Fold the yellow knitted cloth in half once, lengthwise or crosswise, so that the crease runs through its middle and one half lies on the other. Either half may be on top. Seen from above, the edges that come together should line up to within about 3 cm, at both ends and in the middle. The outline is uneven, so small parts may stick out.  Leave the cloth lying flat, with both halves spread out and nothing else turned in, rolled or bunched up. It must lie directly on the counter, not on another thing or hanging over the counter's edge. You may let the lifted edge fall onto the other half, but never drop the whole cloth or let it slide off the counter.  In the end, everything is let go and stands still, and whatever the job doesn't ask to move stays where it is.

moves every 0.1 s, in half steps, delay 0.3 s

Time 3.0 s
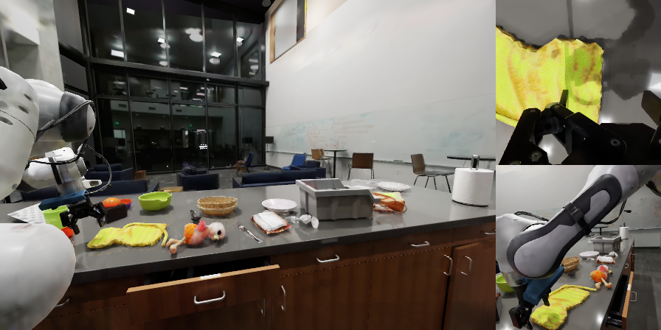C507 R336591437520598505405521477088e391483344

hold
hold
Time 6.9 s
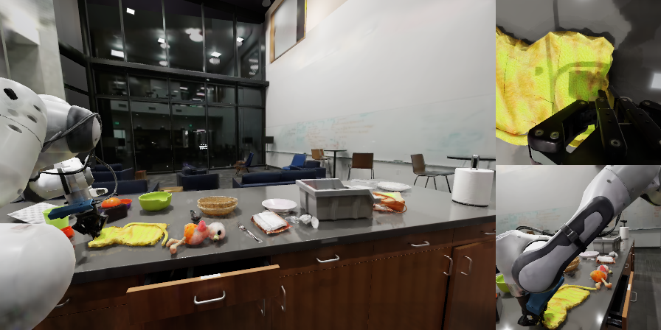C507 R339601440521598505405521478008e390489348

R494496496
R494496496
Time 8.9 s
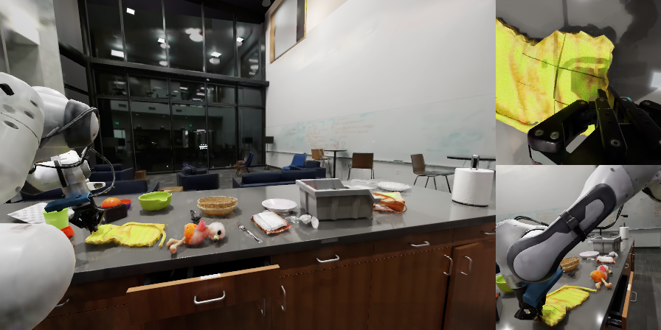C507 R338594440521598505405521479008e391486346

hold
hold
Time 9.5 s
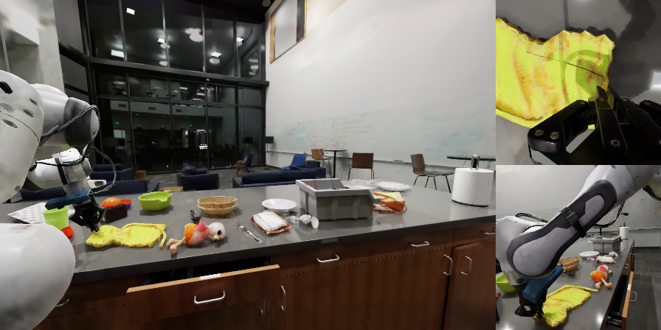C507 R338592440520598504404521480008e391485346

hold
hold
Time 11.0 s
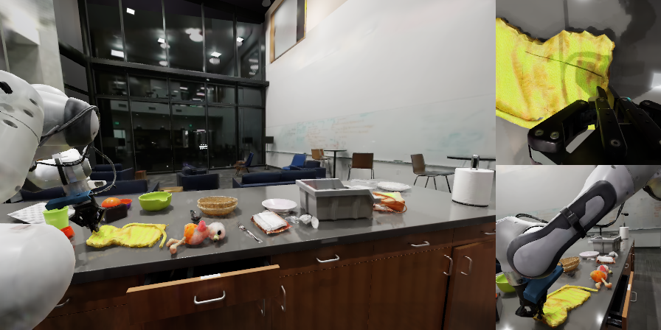C507 R338592440521598504405521479008e391485346

R506476504499504507491
R515450504498508514491
R534422506496510520491
R551400504496512524491
R572394498497512526491
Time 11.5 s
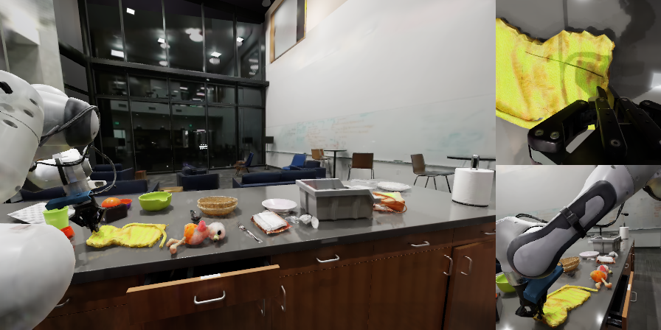C507 R338592440520598503404520480008e392485346

R586396489497512526491
R592414484497510526491
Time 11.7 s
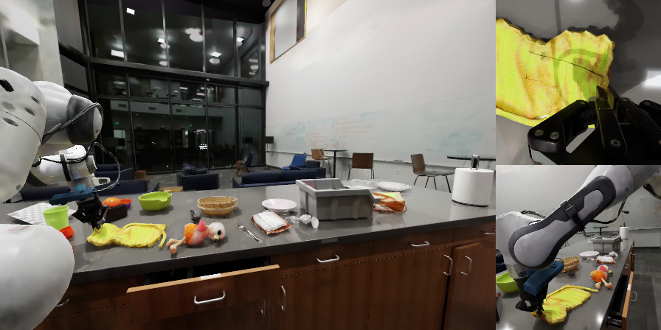C507 R340588441515599502403515483008e394483346

R591432482498510523491
R577452480499508521491
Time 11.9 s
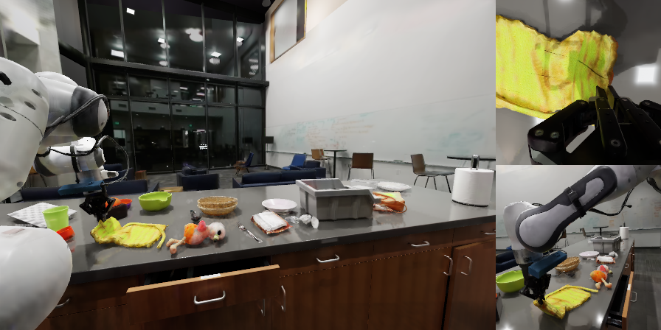C507 R345580443508600501401508486008e399479344

R575468481501508520491
R576476483501508520491
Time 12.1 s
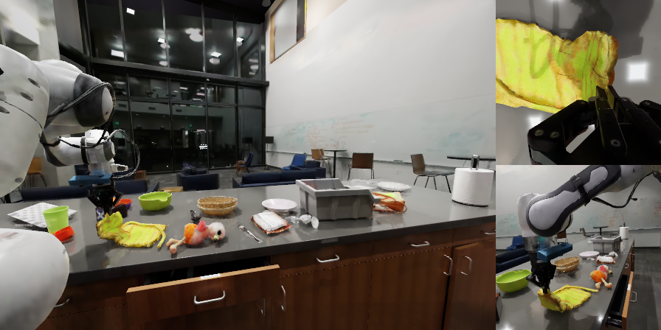C507 R352574444502600499401502489008e404474342

R573480485500506518491
R579488488500508518491
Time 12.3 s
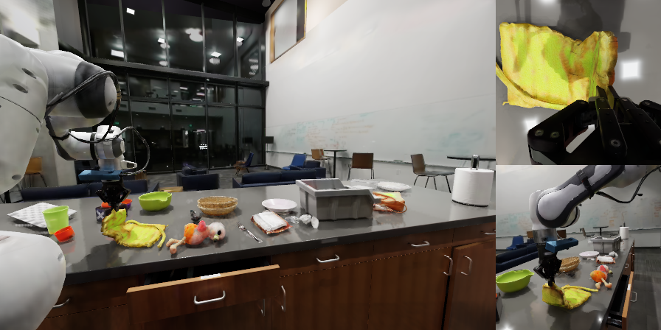C507 R359570444496600499400496492008e408471339

R583494488501508520491
R575498490502508519491
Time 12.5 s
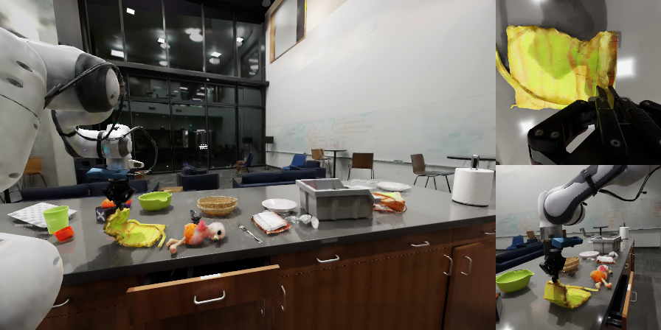C507 R364569444492600498401492494008e411469337

R575508490502508519491
R576516492502508519491
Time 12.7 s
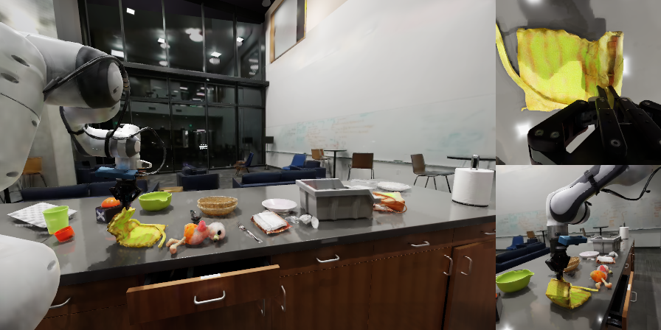C507 R371569444487599498401487496008e414468336

R567518492503508516491
R564526494503508516491
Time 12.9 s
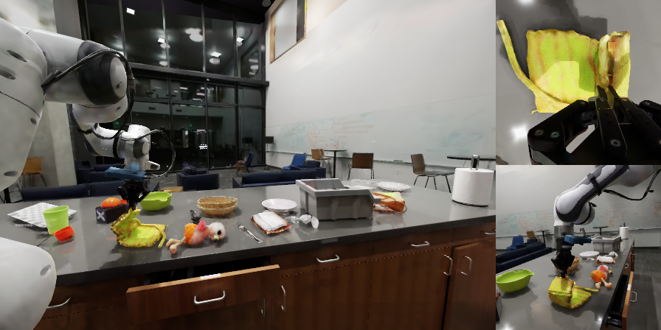C507 R377570444482598498402482498008e417467335

R555528494503508516491
R544528494505506515491
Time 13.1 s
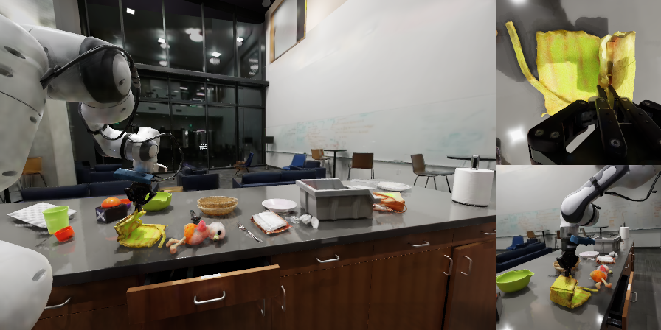C507 R383572444478597498403478500008e420466335

R532522498504504513491
R522522500503504512491
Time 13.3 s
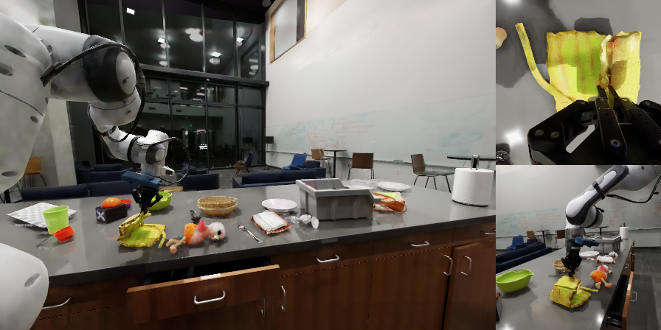C507 R388575444474596499404474503008e422466335

R514520502504504509491
R508520503503502507491
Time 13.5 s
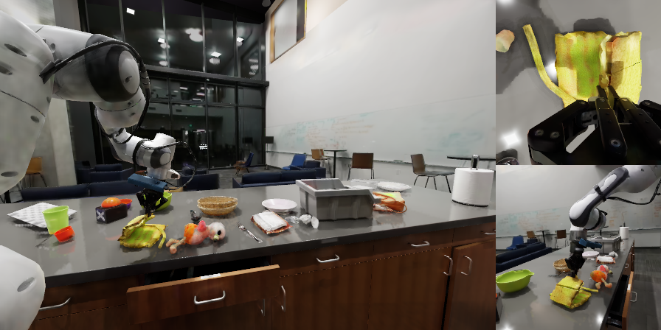C507 R393577444470595500405470504008e424466335

R506518504503502507491
R504514505503502507491
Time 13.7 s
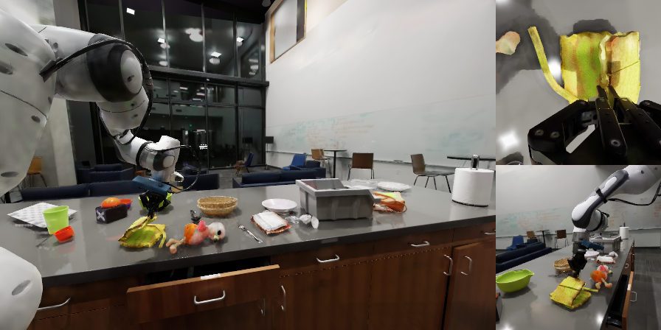C507 R395579443468595500405468505008e425466335

R504512505503502507491
R505512506503502507491
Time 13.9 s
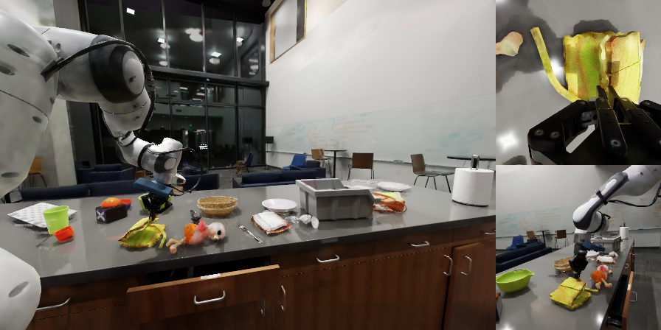C507 R396581443467594501406467506008e426467335

R505512506503502507491
R503508505
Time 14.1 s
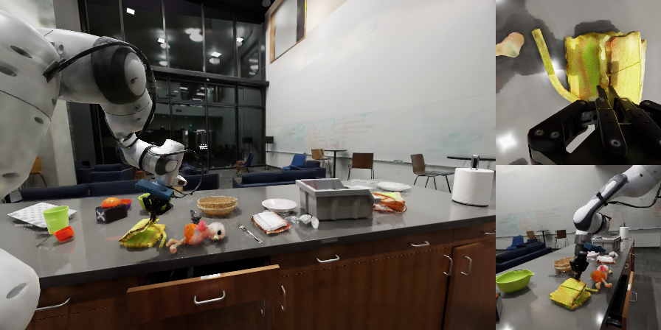C507 R397582443465594501406465506008e426467336

R498504505
R495500504
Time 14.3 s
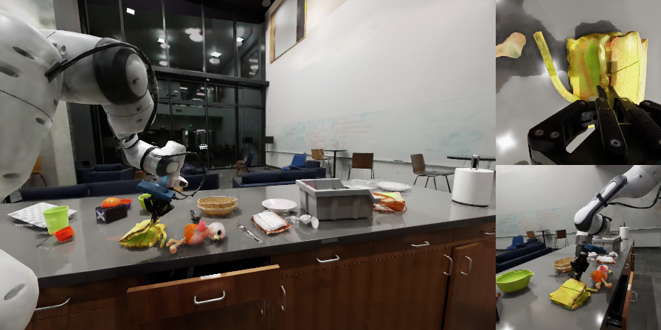C507 R398583443464593501407464506008e427467336

R493498503
R494496505
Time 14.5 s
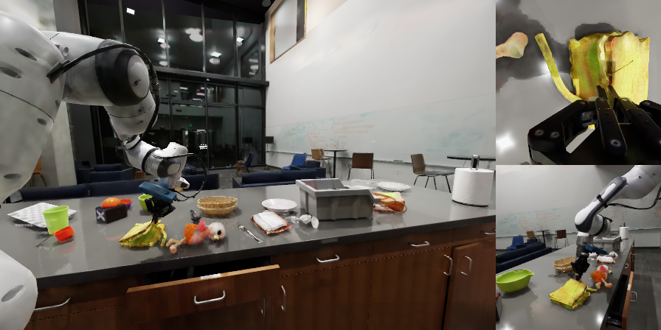C507 R398584443463593501407463507008e428468337

R496496502
R498498501
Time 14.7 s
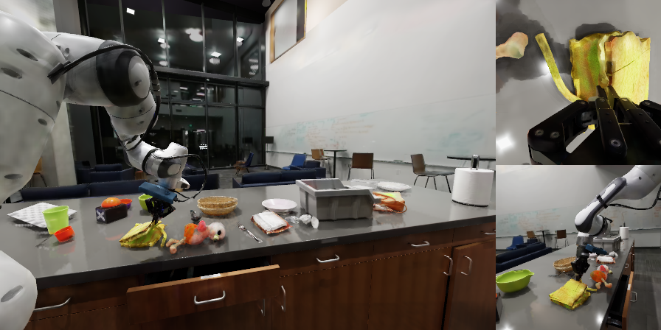C507 R398584443463593501407463507008e428468337

hold
hold
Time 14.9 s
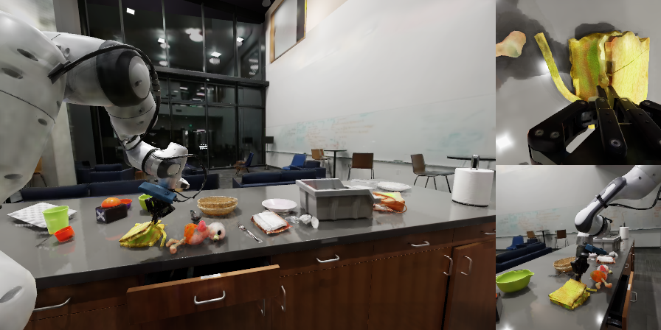C507 R398584444463593502408462507008e428468337

hold
hold
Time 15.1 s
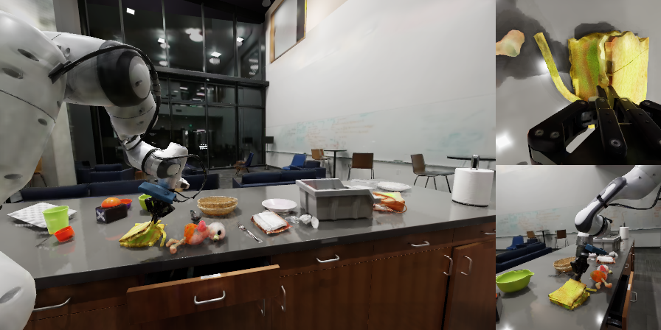C507 R398584444462593502408462506008e428468337

R500498500499500498515
R500498500499500498515
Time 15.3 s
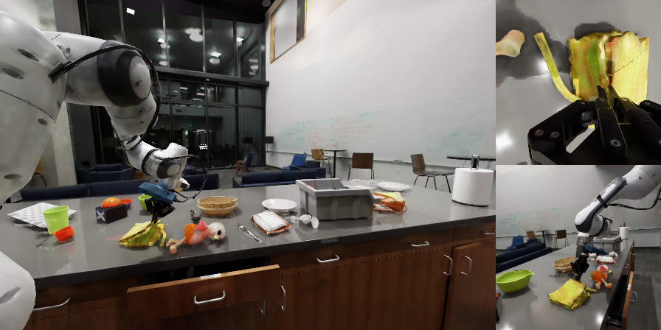C507 R398584444462592503408462506008e428468337

R500498500499500498515
R500498500499500498505
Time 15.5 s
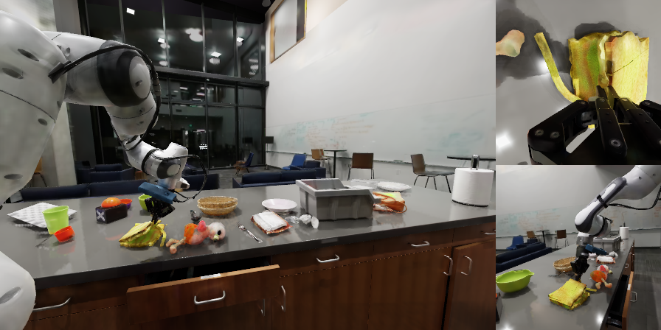C507 R398584444462592503408462506008e428468337

hold
hold
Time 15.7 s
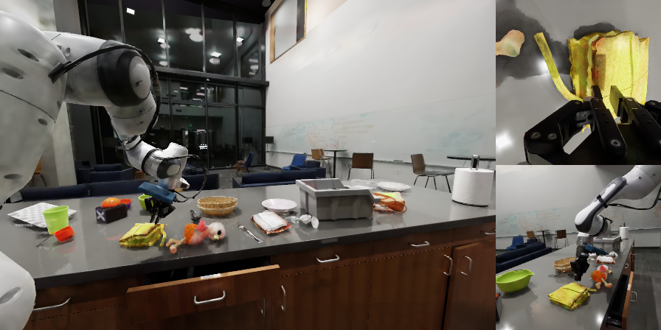C507 R398584444462592503408462506021e428468337

hold
hold
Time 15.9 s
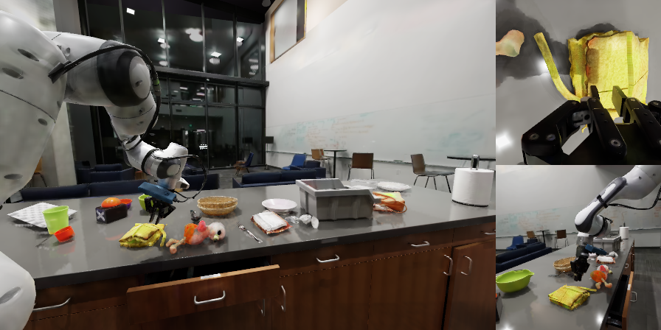C507 R398584444462592503408462506023e428468337

hold
hold
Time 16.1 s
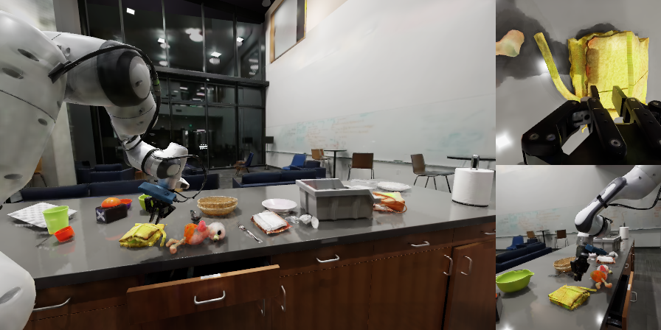C507 R398584444462592503408462506023e428468337

hold
R503480501499500498521
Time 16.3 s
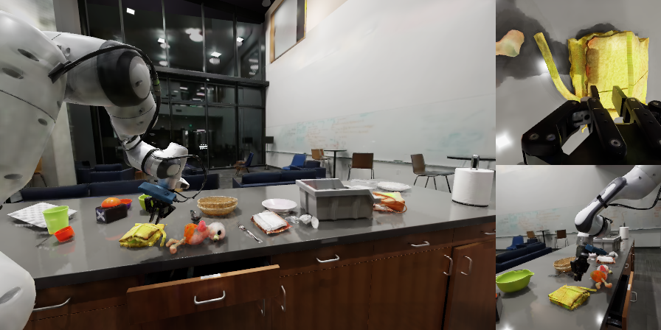C507 R398584444462592503408462506023e428468337

R504460500499500498521
R504432498499500498540
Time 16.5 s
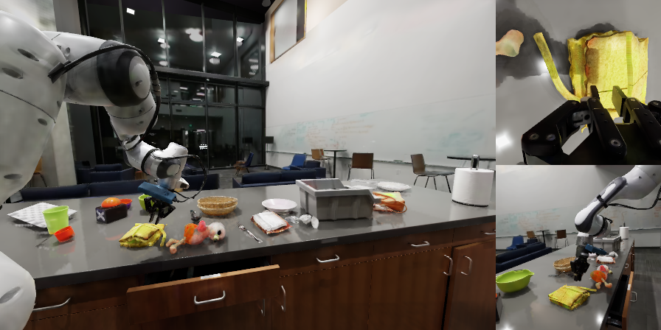C507 R397584444462592503408462506023e428468337

R505412496497500499533
R505408493497500499540
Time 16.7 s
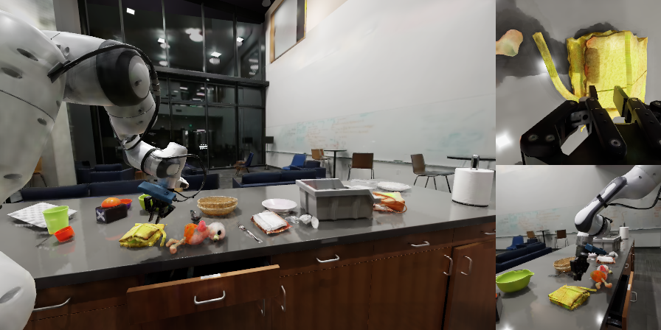C507 R397583444462593503408462506031e428467336

R507412492497500499532
R509442491497498499522
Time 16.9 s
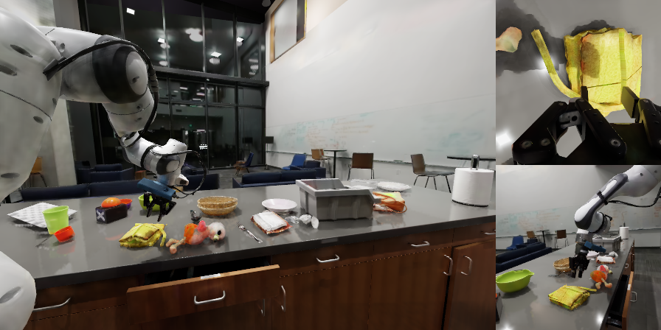C507 R397579445462593504408462506051e427466335

R509472491496498500513
R510494493
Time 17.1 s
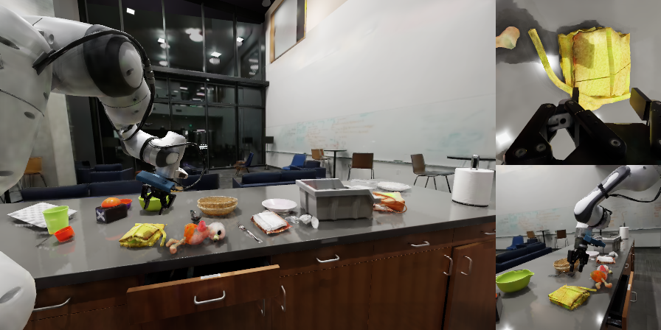C507 R397571445462593504408462507070e427464332

R511506495
R510508497
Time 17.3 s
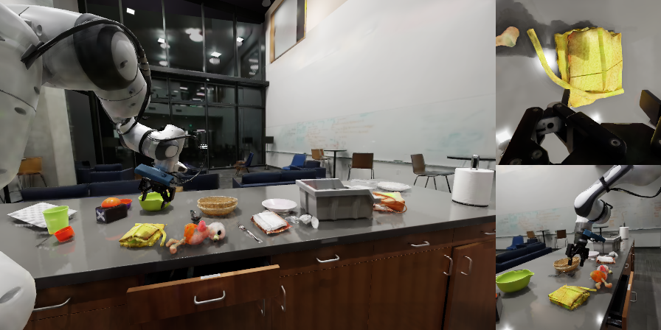C507 R397566445463593505408462506086e426463330

R510508497
R506506499
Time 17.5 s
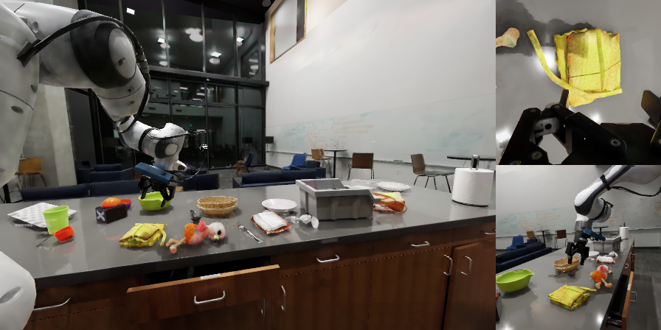C507 R397565444463593504407463506087e426462329

R504504503
R502504504
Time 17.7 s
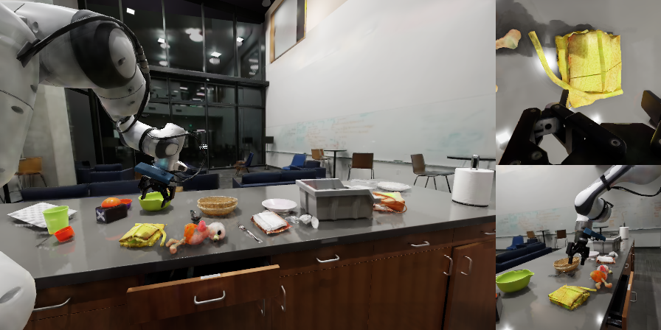C507 R397565444463593504407463506087e426462329

R500502504
R498502505
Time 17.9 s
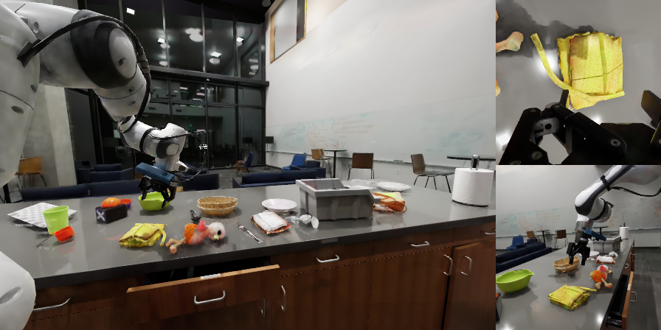C507 R398566443463593503407463507087e426462329

R499500503
hold
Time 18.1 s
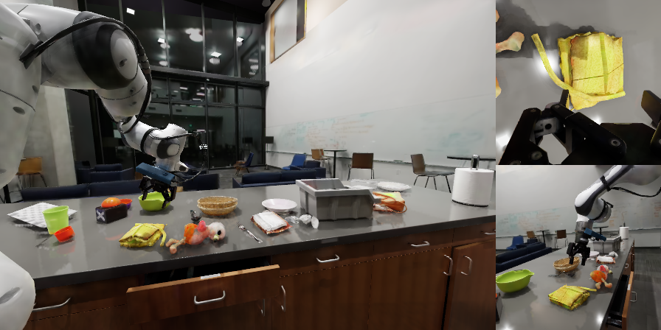C507 R398566443463593502407463507087e426463330

hold
hold
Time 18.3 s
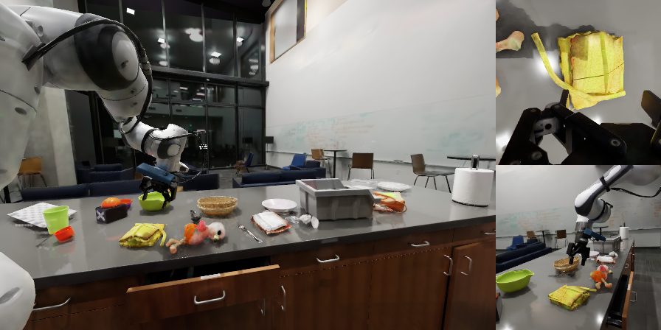C507 R398566444463593502408463507087e427463330

hold
hold
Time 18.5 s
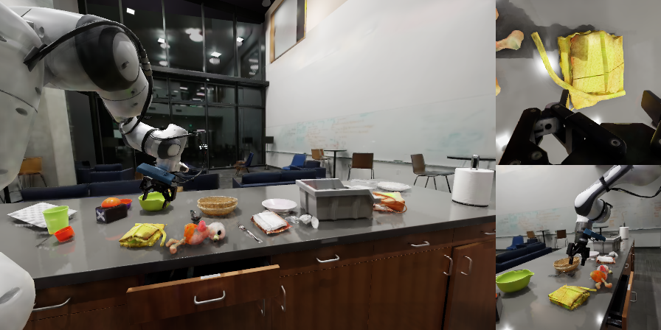C507 R398566444463593502408462507087e427463330

hold
hold
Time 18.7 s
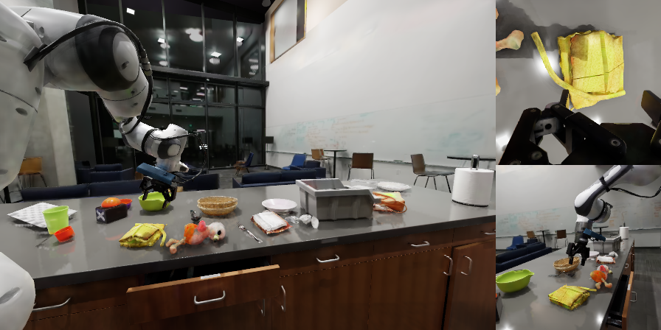C507 R398566444463593502408462507087e427463330

hold
hold
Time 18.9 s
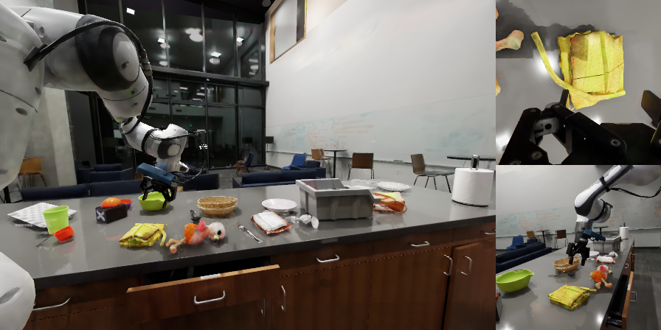C507 R398566444463593502408462507087e427463330

hold
hold
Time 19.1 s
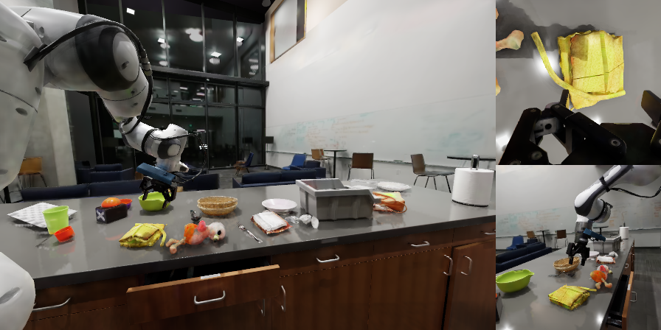C507 R398566444463593502408462507087e427463330

hold
hold
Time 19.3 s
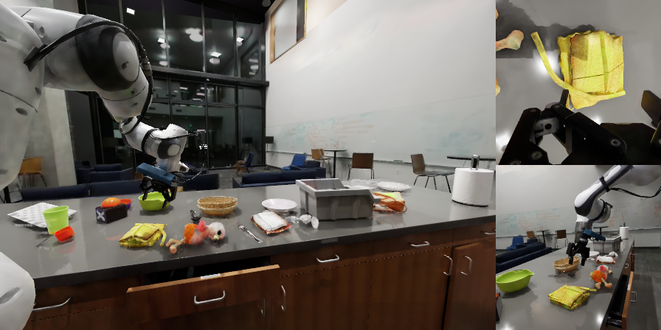C507 R398566444463593502408462507087e427463330

hold
hold
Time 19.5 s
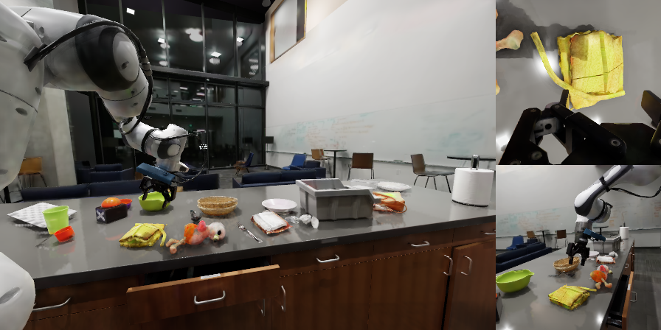C507 R398566444463593502408462507087e427463330

done
